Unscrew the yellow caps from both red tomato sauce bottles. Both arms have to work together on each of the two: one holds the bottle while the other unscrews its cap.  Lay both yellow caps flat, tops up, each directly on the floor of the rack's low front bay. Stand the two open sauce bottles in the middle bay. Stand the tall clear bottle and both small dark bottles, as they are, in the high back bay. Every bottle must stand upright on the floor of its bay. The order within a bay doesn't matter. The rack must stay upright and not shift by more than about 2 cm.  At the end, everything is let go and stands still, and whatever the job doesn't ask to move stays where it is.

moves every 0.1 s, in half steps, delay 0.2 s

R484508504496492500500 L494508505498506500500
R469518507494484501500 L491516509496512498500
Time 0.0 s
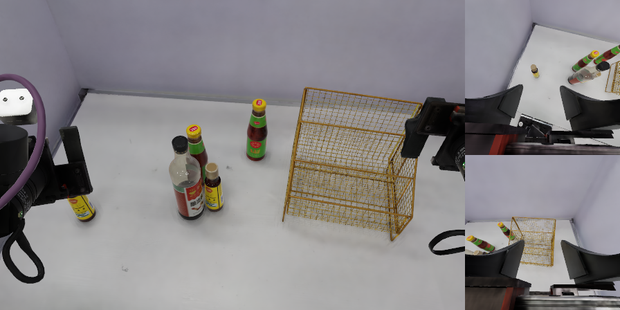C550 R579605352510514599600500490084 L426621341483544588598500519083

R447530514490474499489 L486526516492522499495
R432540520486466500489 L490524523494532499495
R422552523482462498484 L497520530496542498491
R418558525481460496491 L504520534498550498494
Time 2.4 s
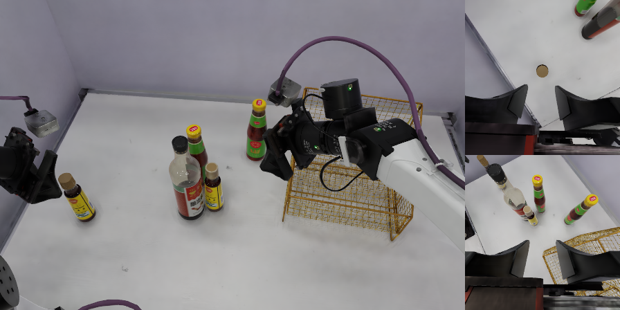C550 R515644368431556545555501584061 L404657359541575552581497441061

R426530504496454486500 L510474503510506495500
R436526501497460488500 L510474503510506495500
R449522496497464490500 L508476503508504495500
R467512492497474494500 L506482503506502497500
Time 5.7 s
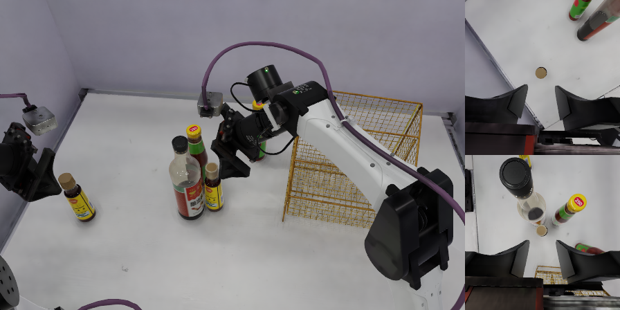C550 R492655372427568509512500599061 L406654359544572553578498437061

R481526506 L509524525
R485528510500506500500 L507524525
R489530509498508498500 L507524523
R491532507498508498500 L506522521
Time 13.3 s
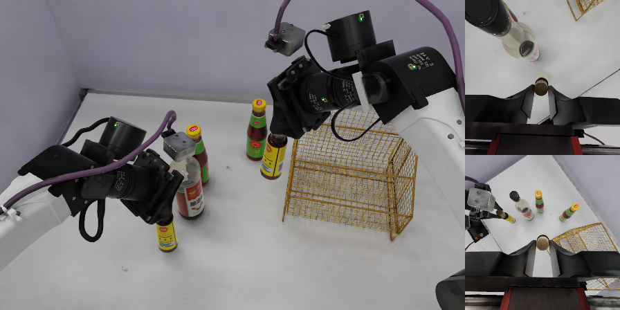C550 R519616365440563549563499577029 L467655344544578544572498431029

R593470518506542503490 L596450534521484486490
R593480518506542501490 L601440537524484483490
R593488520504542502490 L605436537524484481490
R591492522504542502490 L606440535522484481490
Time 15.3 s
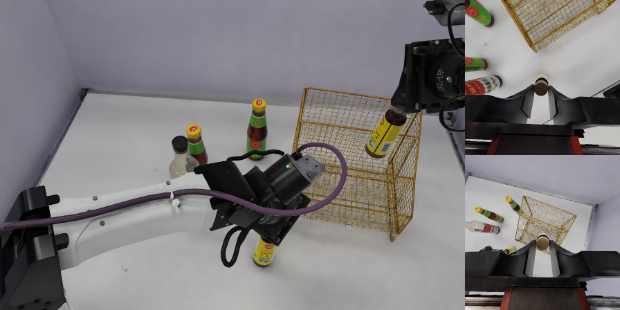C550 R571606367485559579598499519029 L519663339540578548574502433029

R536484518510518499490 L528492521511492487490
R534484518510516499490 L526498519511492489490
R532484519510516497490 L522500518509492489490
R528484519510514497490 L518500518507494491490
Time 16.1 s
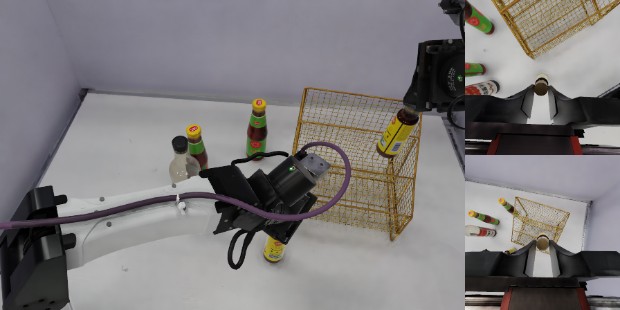C550 R575606368490559580599499513029 L523663340544574550575501434029

R520482518510510499490 L507500511506494495490
R516484518510510499490 L503500510504496498490
R510484517510506499490 L501500506
R506486513508504499490
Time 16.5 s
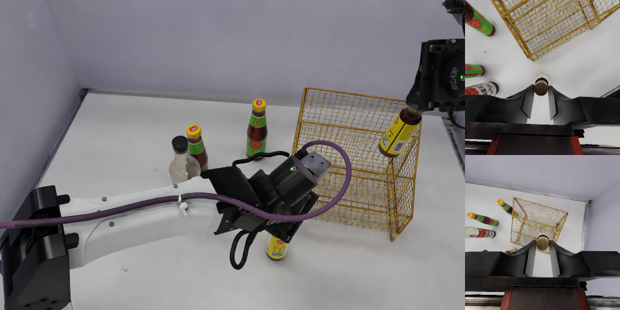C550 R577605368492559580599499510029 L524663342545573552576500435029

R501492510
R500496504
hold
hold
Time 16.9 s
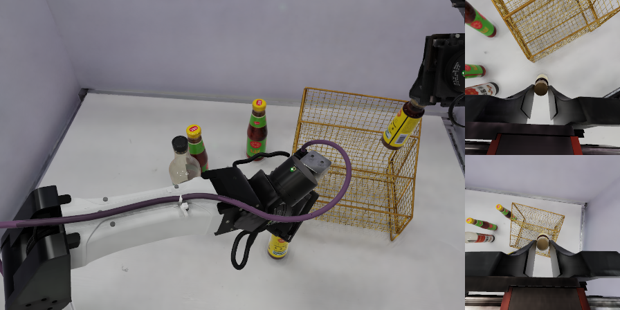C550 R578603370495556583600498508029 L524663342545572553577500436029

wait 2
R498504500
R498504500
R498504500
R498504500
R498504500
R498504500
R498504500
R498504500
R498504500
hold
R508502517
R516500534502498500490
R520498558
R526500572502500500490
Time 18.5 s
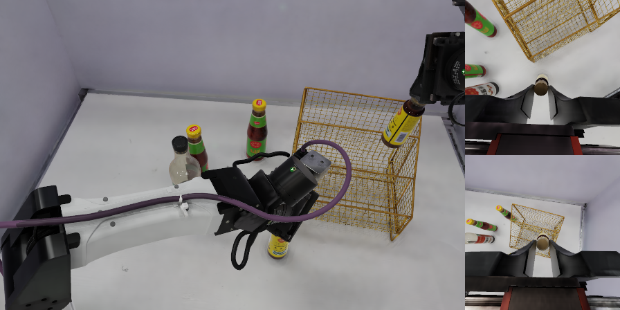C550 R578603371495555583600498507029 L524663342545572553577500436029

R523500580504504500490
R517508581502506498490
R514526571496510498490
R513536565494514499490
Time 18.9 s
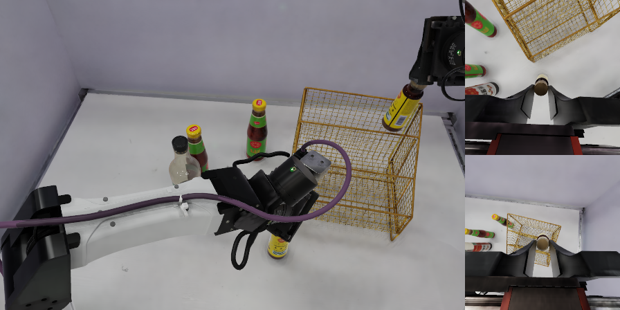C550 R582604383496555583600499505029 L524663342545572553577500436029

R511558545486520500490
R505572530480522500490
R500578522478524502490
R504580520478524502490
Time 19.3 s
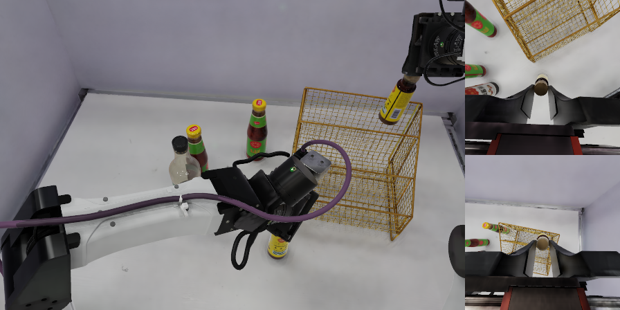C550 R584611394502558581600498500029 L524663342545572553577500436029

R507584513482524502490
R509588507486524500490
R508592499492520499490
R505582493500516498490
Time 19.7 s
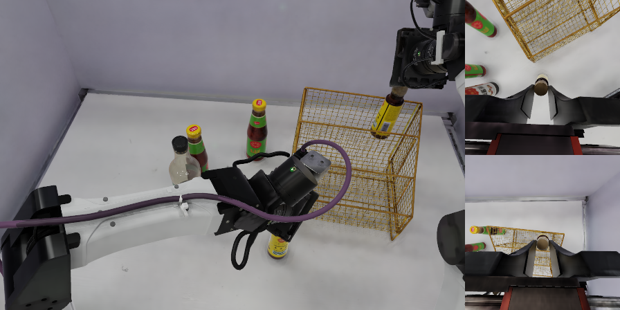C550 R584624398508567574600499490029 L524663342544572553577500436029

R503526492510512499490
R504498498518510498490
R502488504522506498490
R502506498516504498490
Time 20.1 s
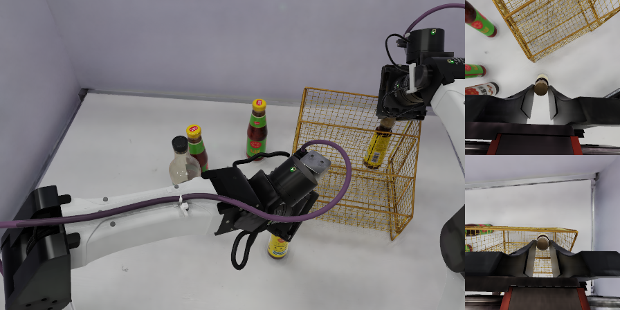C550 R584644397512574566599498484029 L524663342544572553577500436029

R499508492508504497490
R499508494506504497490
R499504494508504497490
R501510490506502497490
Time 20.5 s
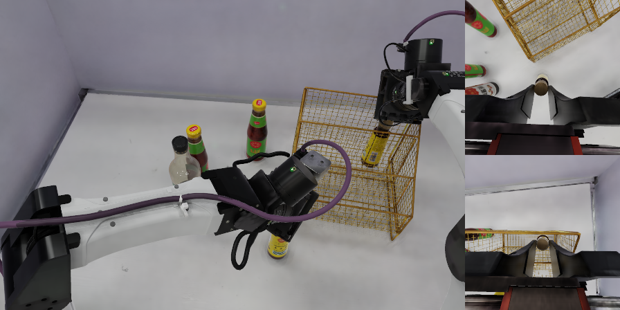C550 R585647398513571570599498483029 L524663342544572553577500436029

R500508486
R500498486506502497490
R500494486506502497490
R500500484
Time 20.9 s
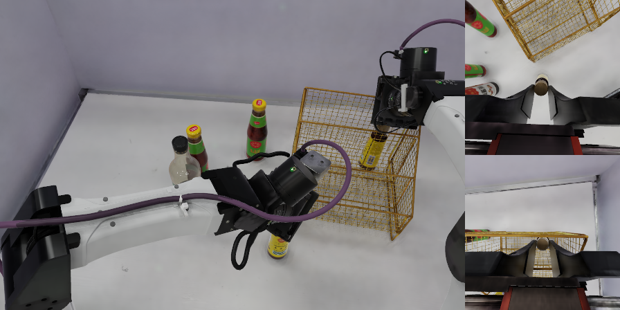C550 R584651399513570570599498483029 L524663342544572553577500436029

R500504486
R500504486
R500504486
R501504488
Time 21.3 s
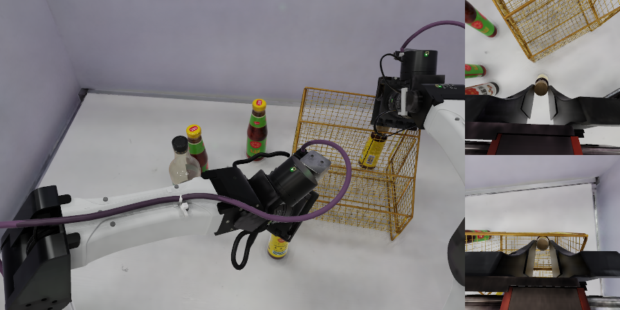C550 R584651399514569572599498483029 L524663342544572553577500436029

R501504488
R501504488
R501504488
R501504488
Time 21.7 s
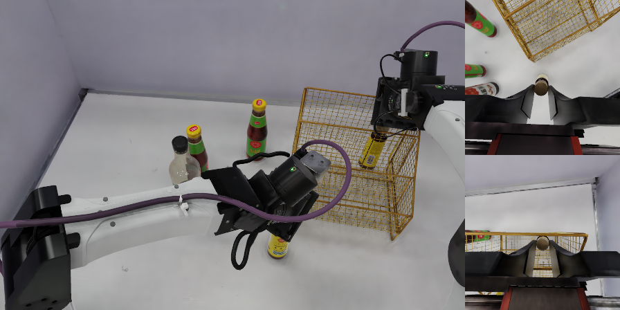C550 R584651399514568572599498483029 L524663342544572553577500436029

R501504490
R501504490
R501504492
R503504492
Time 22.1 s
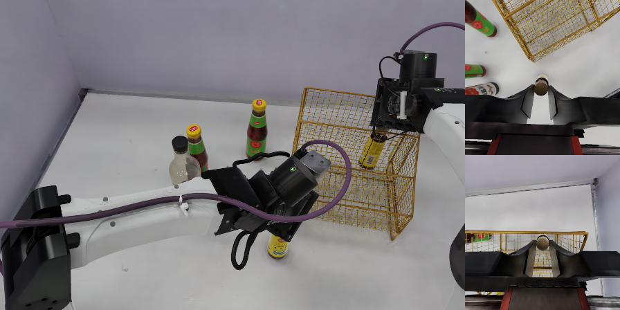C550 R584651398514567573598498483029 L524663342544572553577500436029

R503504492
R501504494
R501504494
R501504494
R501504494
R501504494
R502504496
R500504496
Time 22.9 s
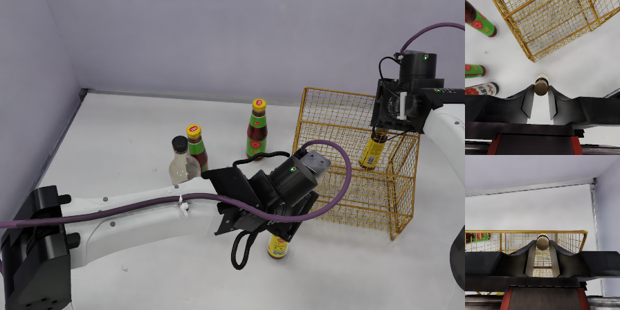C550 R584651398515567572598498482029 L524663342544572553577500436029

R500504498
R498504498
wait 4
R500502498498500502516 L500500500500500500526
R500502498498500502516 L500500500500500500526
R500502498498500500515 L500500500500500500525
R496498504 L513492505501498494500
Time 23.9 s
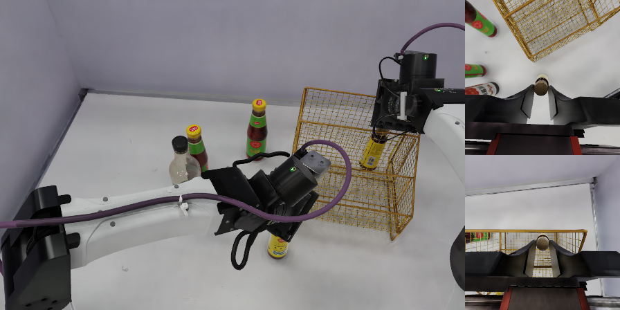C550 R584651397515568572598497482036 L523663342543573553577501436040

R497494510 L517488508503498490500
R499494510 L519486508503498490500
R501494510 L519486508503498490500
R501476506 L512476499503498490500
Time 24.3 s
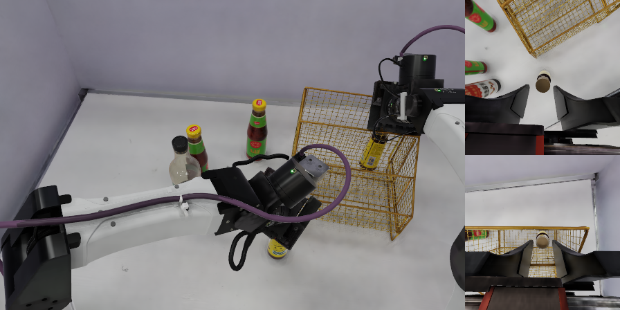C550 R584652396515570570598497482044 L522665341541575552576503435053

R498458502 L503466492503498492500
R496430496 L490450479501498494500
R495412489 L481434470501498494500
R478426468 L466420464501496494500
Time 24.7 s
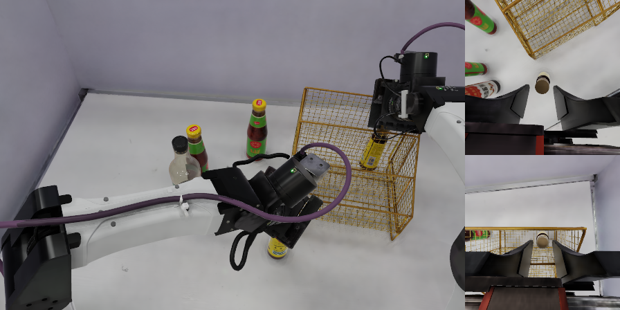C550 R584649397515569571598497482044 L522664341542574552576502435053

R462448448496498500500 L456408465503494492500
R446478429494496501509 L442414470503488492500
R439488424494496501509 L431426477503484492500
R441504422494498501511 L424440484503482494500
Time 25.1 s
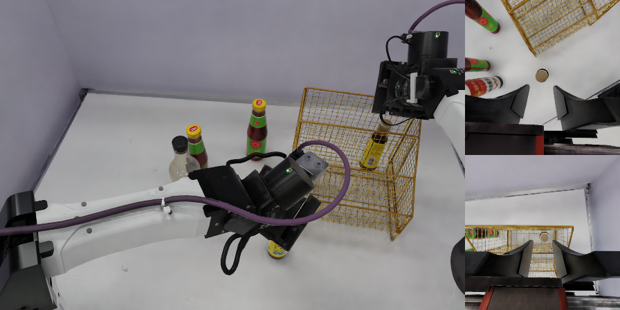C550 R581637394514566573599498483045 L519656337543573553576502435053

R444516428494500501506 L416454487504480496500
R444526432494500501507 L408472490504476500500
R446528433 L405484494502474502500
R447524435498502498500 L405486496502474502500
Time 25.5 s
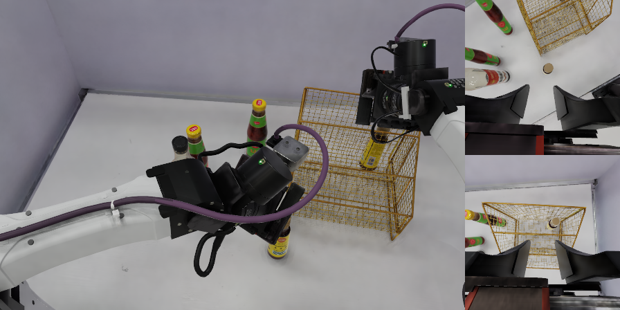C550 R571635383511567573599498487057 L511646336544568559580500440053

R447520437500502498500 L405486500504474500500
R447520439 L402486505504472500500
R448520443502502500500 L400486507504472500500
R450522443 L402488507504472500500
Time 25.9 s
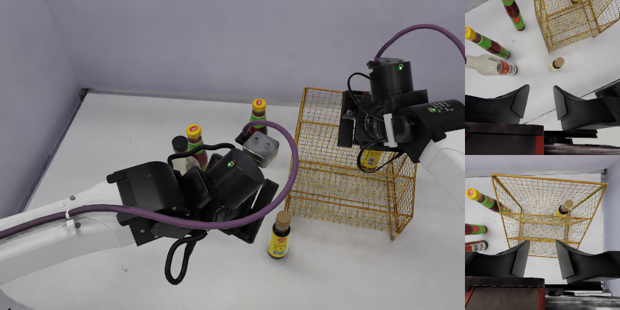C550 R561638372509568572600498490059 L501642335539566565586500448053

R452524445500504500500 L402490505504472502500
R452524445500504498500 L404492502504472502500
R451526443 L404492504504472504500
R453530439498504496500 L402494505504470504500
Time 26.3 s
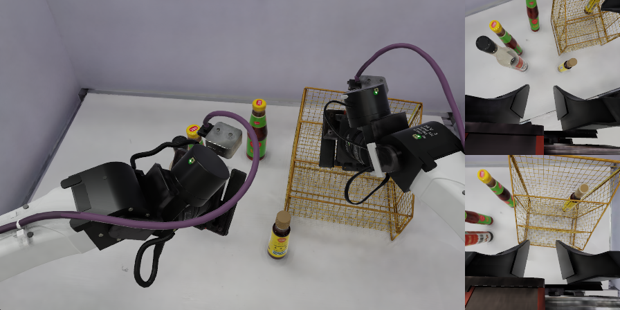C550 R551640362506568573600498493059 L489638336533562571591499458053

R455534437498504496500 L402496505504470504500
R459536436498506496500 L402498503504472504500
R461536438498506496500 L402498503504472504500
R461538438497506494500 L404496502504472504500
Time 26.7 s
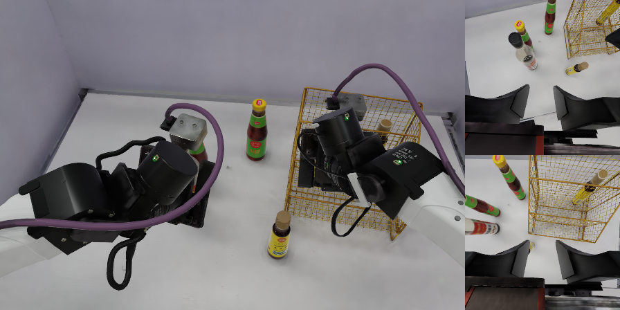C550 R541642353503567574600499497059 L478634338526558577595499469053

R463540440497508494500 L406498502503472506500
R481536458497508492500 L430506500501480506500
R488536461497510492500 L434508499501480506500
R492536467497510492500 L439510499499482506500
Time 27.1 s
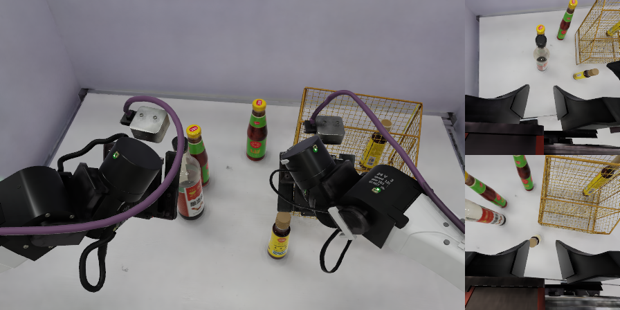C550 R531645344500567574600500500059 L466630339517554582598498481053

R490540465497508490500 L437508499501482506500
R495536472497506490500 L449510497499486506500
R502536478497508490500 L457510495499488506500
R504538483497508488500 L461512494499490506500
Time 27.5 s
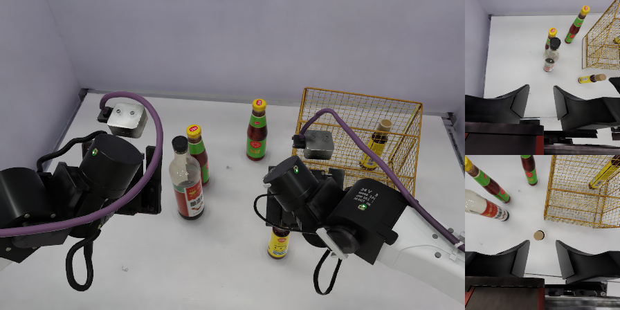C550 R526647339499567574600502499059 L459629340511553584599498488053

R502540482497506488500 L461512496499490508500
R502540482496504486500 L461510496499490506500
R504540485496504486500 L463510496499492506500
R505536487496506486500 L465512496497492508500
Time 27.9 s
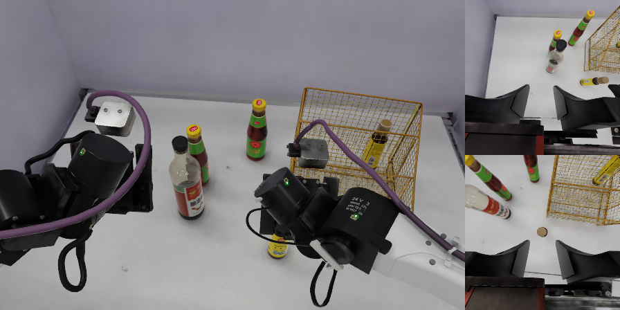C550 R524649336499567574600503499059 L456628340508551585600497492053

R507536487496506486500 L465514494497494508500
R507536487498504486500 L467514494497494508500
R511532491498504486500 L473514493497496508500
R515530494498504486500 L479516492497498508500
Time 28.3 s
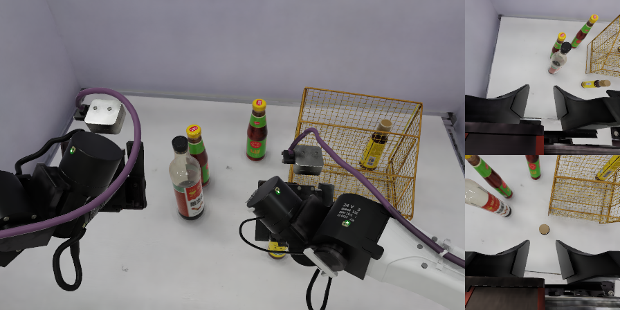C550 R522650334499567574600502499059 L453627341506551586600497495053

R514524498499506488500 L483518494495498509500
R516524498499506488500 L483518494495498511500
R516524498499504488500 L483518494495498509500
R516524498499504488500 L485516494495498509500
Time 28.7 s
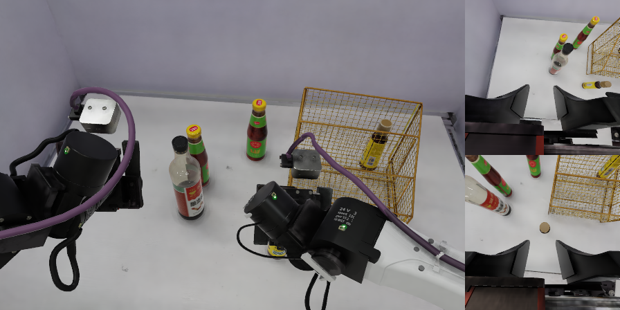C550 R522651333500567574600502499059 L452627341505550586600497496053

R514520498499502488500 L489510495497498506500
R508514499499502492500 L494504497
R506506499
R504502498
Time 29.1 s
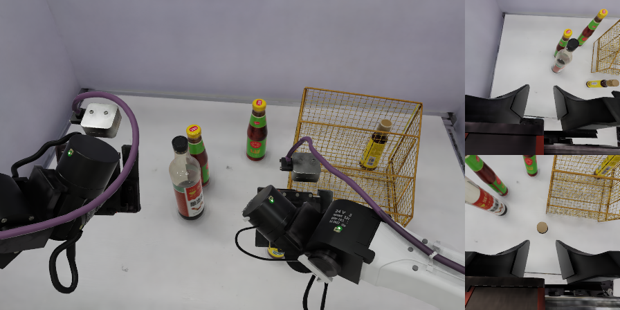C550 R523654333503567574600498497059 L450629340502552585600500497053

hold
hold
hold
hold
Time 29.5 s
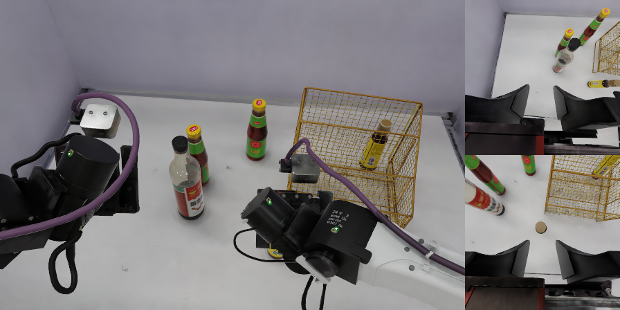C550 R524654333505567574600497497059 L449629340502552585600501497053

R497506510
R496514521
R496522533
R492524539
R492522541
R488516536
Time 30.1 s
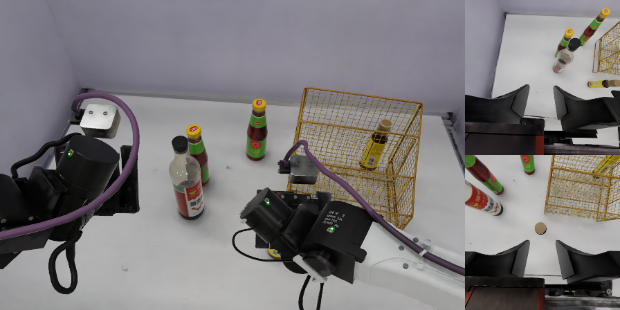C550 R524657335506567574600495496059 L449629340502552585600501498053

R485514530499494506500
R485512526499494506500
R486514522498494504500
R486514522498494504500
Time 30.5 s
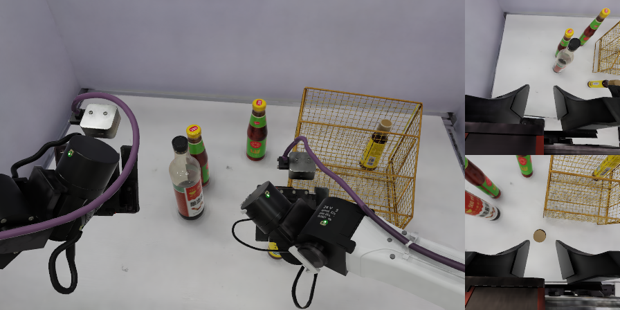C550 R525660339508567574600495494059 L449629340502552585600501498053

R488514521498494504500
R488510519499494506500
R489506513499494506500
R487502509499494506500
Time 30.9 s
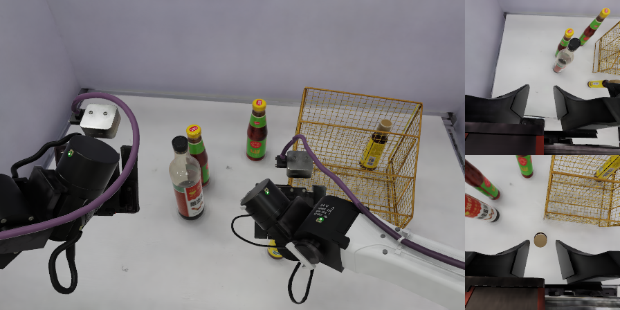C550 R524662341508567574600494495059 L449629340502552585600501498053

R487502507496494504500
R489502507496494504500
R489502507496494504500
R491498507498496504500
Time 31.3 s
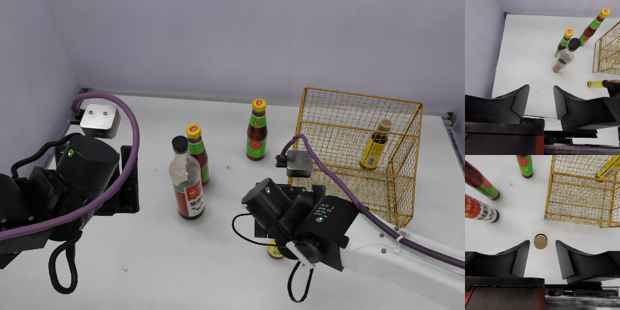C550 R524662342507567574600495495059 L449629340502552585600501498053

R490496505
R492496503
R494494503
R496492504
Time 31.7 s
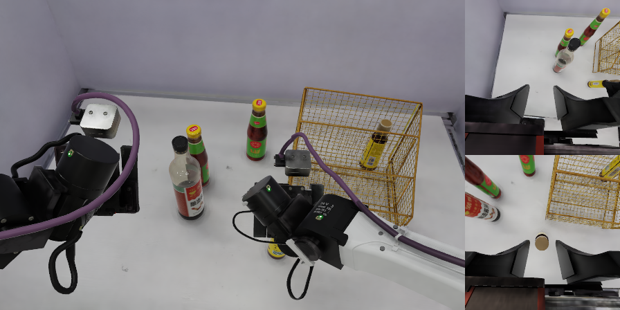C550 R523663342505568573600496497059 L449629340502552585600501498053

R498492504
R498492504
R498492504
R498492502
R500496502
